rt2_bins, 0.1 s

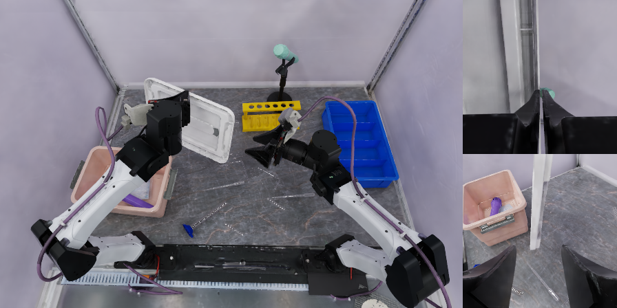R 263 -39 297, 42 91 1, 89 -42 -18, 49. L 359 150 394, 97 16 -19, 21 -15 97, 2. Camera -154 -13 967, 50 4 -87, 3 -100 -4

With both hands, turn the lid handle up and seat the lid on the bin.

0 128 128 128 128 128 128 105 127 129 129 126 128 128 255
